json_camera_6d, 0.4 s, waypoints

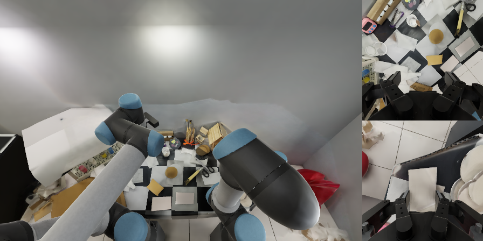R 440 365 928, 2 68 73, -96 21 -18, 49. L -181 131 782, 2 70 71, 72 49 -50, 85. Camera 962, -1 -68 -74
{"right": {"position": [0.440, 0.365, 0.928], "rotation": [0.278, 0.703, -0.655, -0.960, 0.214, -0.178], "gripper": 0.049}, "left": {"position": [-0.181, 0.131, 0.782], "rotation": [0.694, -0.521, 0.496, 0.719, 0.485, -0.497], "gripper": 0.085}}

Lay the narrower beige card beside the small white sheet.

{"right": {"position": [0.440, 0.333, 0.893], "rotation": [0.278, 0.703, -0.655, -0.961, 0.214, -0.178], "gripper": 0.038}, "left": {"position": [-0.181, 0.131, 0.782], "rotation": [0.694, -0.521, 0.496, 0.719, 0.485, -0.497], "gripper": 0.085}}
